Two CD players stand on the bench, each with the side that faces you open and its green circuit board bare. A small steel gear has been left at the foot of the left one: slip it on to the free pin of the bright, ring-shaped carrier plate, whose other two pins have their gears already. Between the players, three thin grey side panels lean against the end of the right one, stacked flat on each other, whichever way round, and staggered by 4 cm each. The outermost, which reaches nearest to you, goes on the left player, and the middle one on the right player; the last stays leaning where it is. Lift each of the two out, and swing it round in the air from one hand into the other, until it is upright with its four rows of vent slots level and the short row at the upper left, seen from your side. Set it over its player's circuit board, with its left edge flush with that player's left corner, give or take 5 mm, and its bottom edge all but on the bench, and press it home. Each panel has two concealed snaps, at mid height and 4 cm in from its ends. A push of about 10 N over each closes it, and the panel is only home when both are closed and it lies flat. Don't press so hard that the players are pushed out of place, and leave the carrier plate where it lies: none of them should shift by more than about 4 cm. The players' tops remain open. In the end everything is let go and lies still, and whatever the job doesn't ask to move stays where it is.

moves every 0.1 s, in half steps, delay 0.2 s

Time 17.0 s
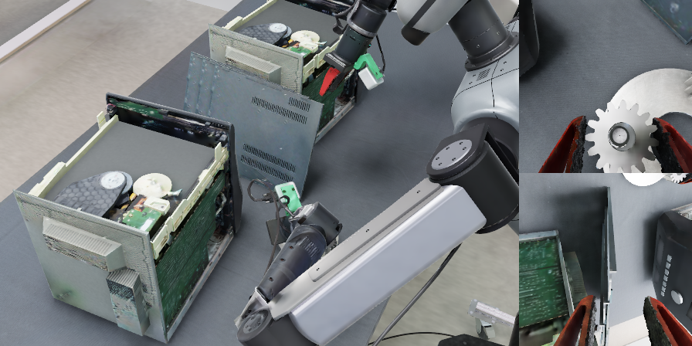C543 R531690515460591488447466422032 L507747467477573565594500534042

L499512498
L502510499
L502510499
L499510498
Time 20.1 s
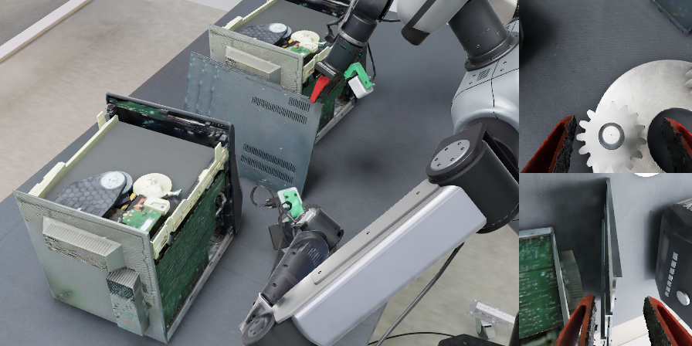C543 R526696516459590488446465423032 L508750467478573565594499533055

R498520492 L498470486
R498518492 L497470484
R498518492 L497470484
R498518492 L497470484
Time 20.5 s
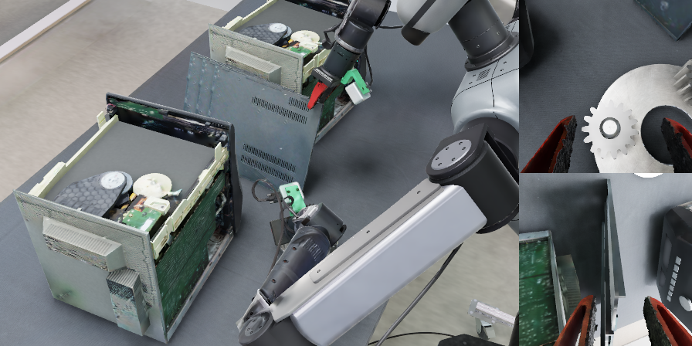C543 R525699516459590488446465423032 L509745466478573565595500532055

R498516492 L498476488
R498516492 L498480488
R496518493 L498480488
R498520492 L498480488
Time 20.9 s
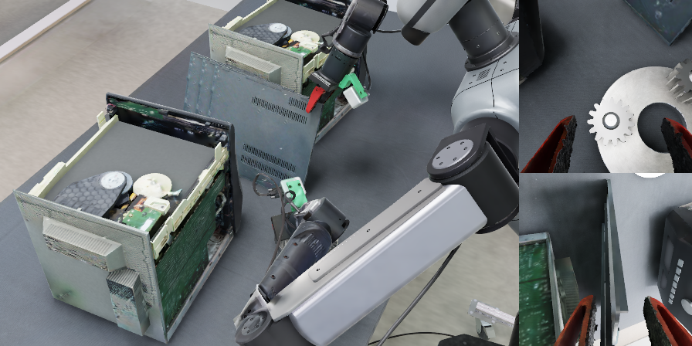C543 R524701515459590488446465423032 L509740464478573565595500532055

R499518492 L498482488
R498516492 L498484488
R498516492 L496484489
R498516492 L497486490
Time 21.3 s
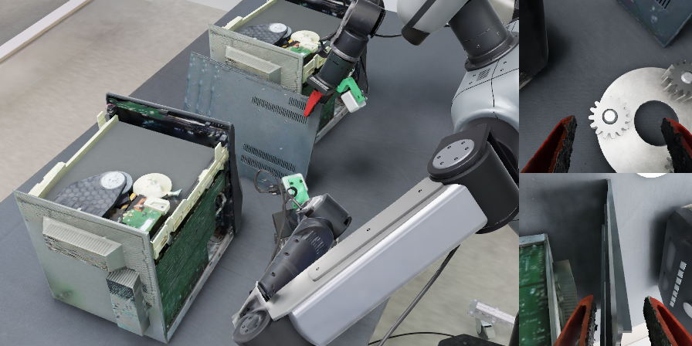C543 R523704515459590488446465423032 L510737463478573565595500532055

R499514492 L497488490
R500512494 L498488492
R500512494 L498490492
R500512494 L498490492
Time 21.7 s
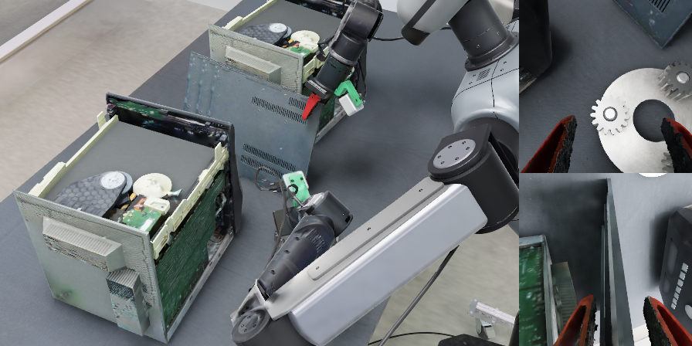C543 R522705515459590487446465423032 L510734462478573565595500532055

R500510494 L499492492
R500510494 L498492492
R498508494 L498492492
R500510494 L498494492
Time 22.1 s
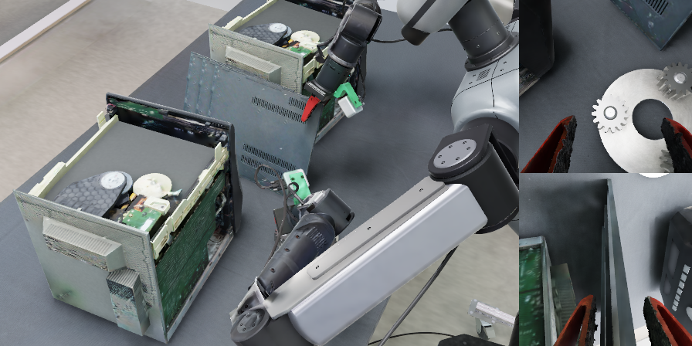C543 R522706515459590488446465423032 L510733461478573565595500532055

R500508494 L498494492
R502508493 L498494492
R500508494 L498494492
R500508494 L496494493
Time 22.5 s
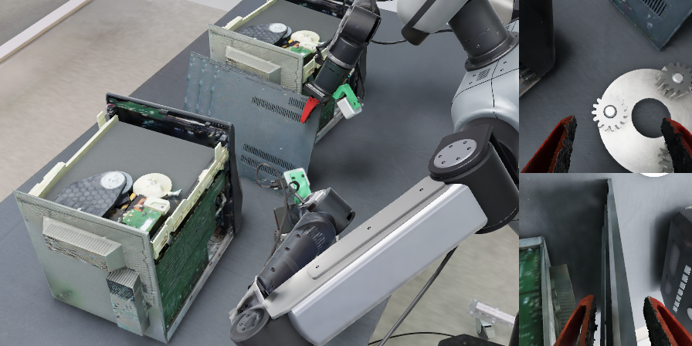C543 R521707515459590487446465423032 L510731461478573565595500532055

R500508494 L496494495
R500508494 L498494494
R500508494 L498494494
R502508493 L498494492
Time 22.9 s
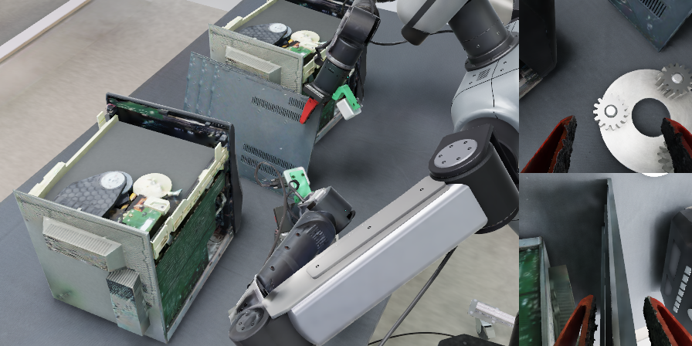C543 R521708514459590488446465423032 L510730460478573565595500532055

R502508493 L498496492
R502508493 L498496492
R500506494 L498498494
R500506494 L496498495
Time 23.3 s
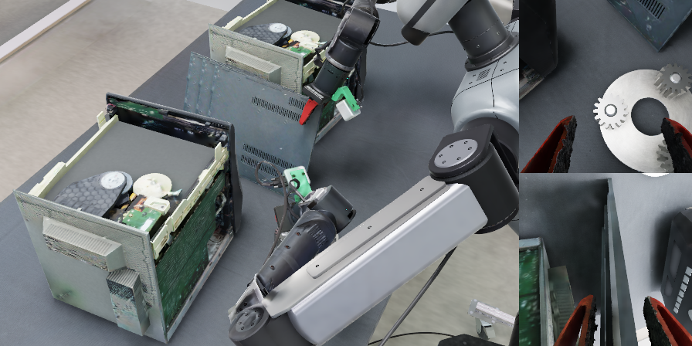C543 R521708514459590488446465423032 L510730460478573565595500532055

R502504493 L497498497
R502504493 L496498495
R503504495 L499500496
R503504495
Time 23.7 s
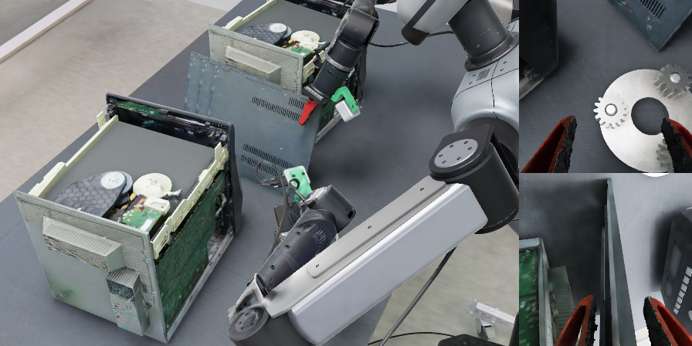C543 R521709514459590488446465423032 L510729460478573565595500532055

hold
hold
hold
hold
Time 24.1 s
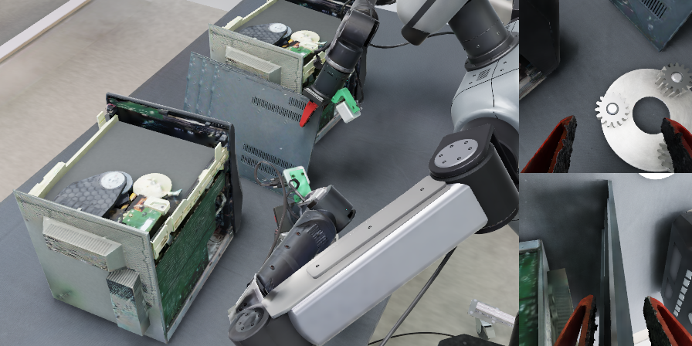C543 R521709514460591487446466423032 L510729459477573565594500533055

R500500500500498500468
R500500500500498500468
R500500500500500500482
hold
hold
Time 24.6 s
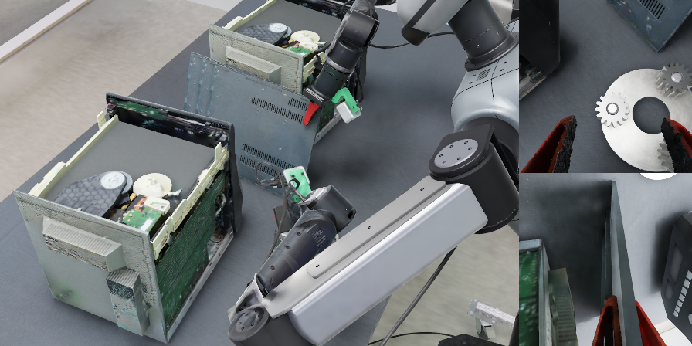C543 R521710514460591488447466422004 L510729459477573565594500533055

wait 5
R496490495500498500497 L497494499498496494486
R493482490500496500497 L497490497495490491487
R490470488 L494486500495490491492
R491464490501496502497 L497486503497490490500
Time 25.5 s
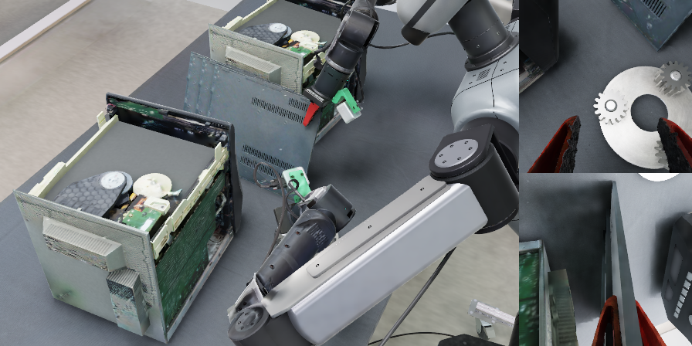C543 R521709513461591487447466422004 L510729458478574563593498535047

R488460495501496502497 L497484503499490492500
R489460497 L499484503498492492500
R489462497501496504497 L498486501498492492500
R491462499 L499486504498492492500
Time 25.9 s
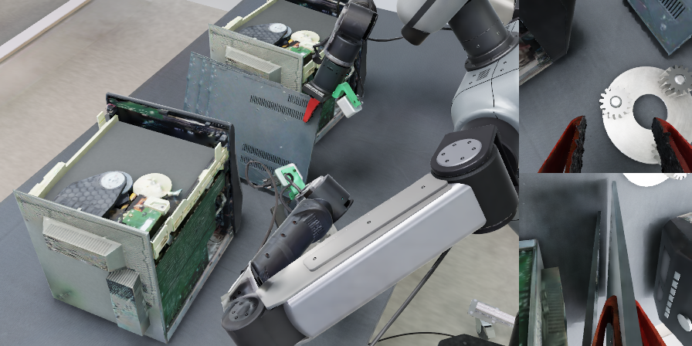C543 R521704511462591485448466421004 L509727457478578559590493544043

R492462501 L499488503498492492500
R492460502 L499488504498494492500
R492458502 L499488503498492492500
R492458502 L497488503498492494500
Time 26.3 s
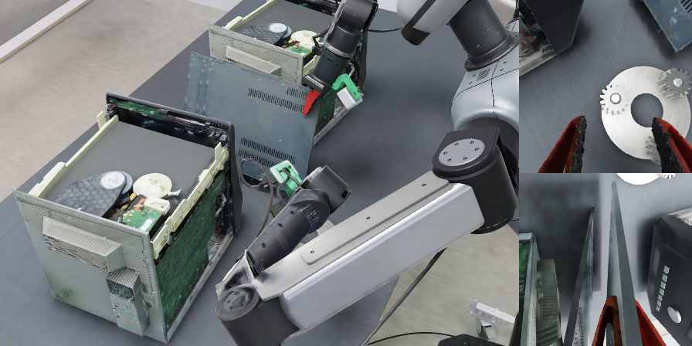C543 R520699511462591485450466420004 L509725457479580556586488550043

R492462502 L497488503498494494500
R492462502 L499488503498494492500
R494460502 L499488503498492492500
R492458502 L497488503498492494500
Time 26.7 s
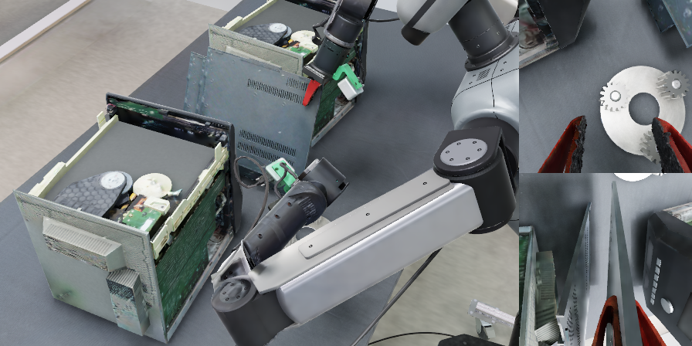C543 R520693510462591485450466420004 L508723456480582553582485555043

R492458502503498503497 L499490503498492494500
R492460502 L498490501498492494500
R494462502 L499490503498494494500
R493462498501502502497 L497488503498492492500
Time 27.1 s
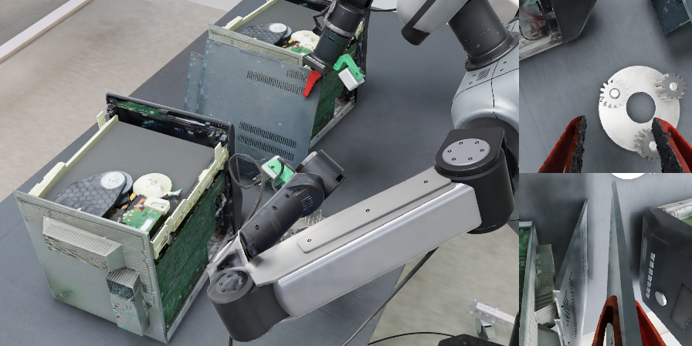C543 R520687510462591485450466420004 L508722456481584550577481561043

R494462495 L497486503498490492500
R493460492500504500497 L494486502498490492500
R495460491499504498497 L494488502498490492500
R494462494 L494488502498492492500
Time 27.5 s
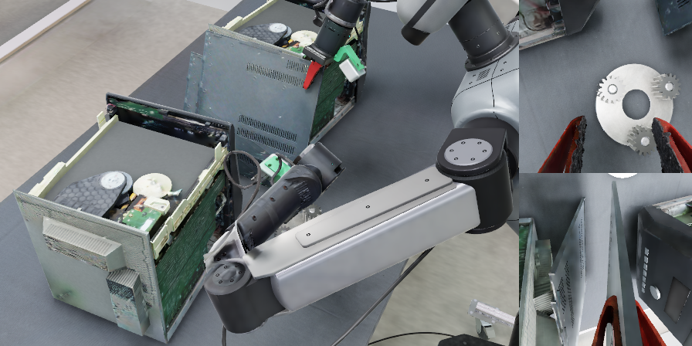C543 R520682510463592485450466420004 L508719455483586547572478566043

R494466489498504501497 L497488503498492492500
R495468485497508497497 L495486504497490490500
R496468480496508495497 L495486504495490491500
R495468478499506496497 L495486504496488493500
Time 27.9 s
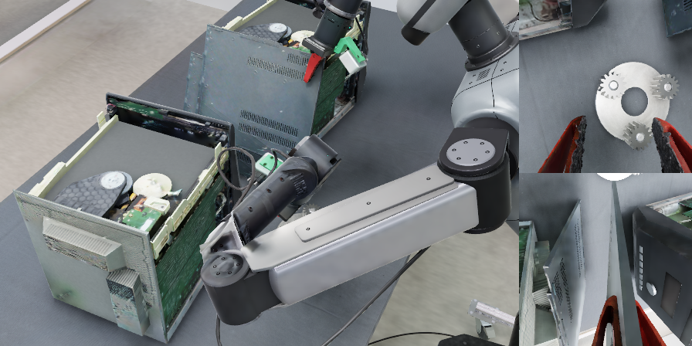C543 R520677508464592485447466422004 L508718455484588545566476571043

R496470480499506496497 L497486503498490492500
R497472478497508497497 L497488503498490492500
R497474476496508495497 L494486502498488492500
R496474474496508495497 L494486502496490493500
